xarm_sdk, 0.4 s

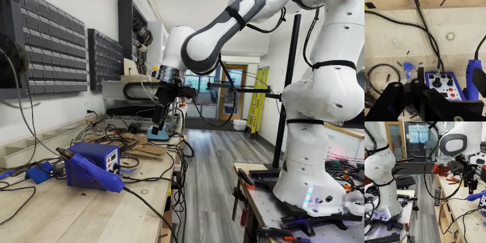R 485 -45 212, 21 3 -98, 5 100 4, 68. Camera 374 566 377, 4 -98 -20, -100 -5 5
arm.set_servo_cartesian([485.0, -45.2, 212.0, 177.5, 12.1, 176.8])
arm.set_gripper_position(656)

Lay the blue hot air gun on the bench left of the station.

arm.set_servo_cartesian([522.3, 5.9, 194.3, 178.4, 20.0, 174.4])
arm.set_gripper_position(653)
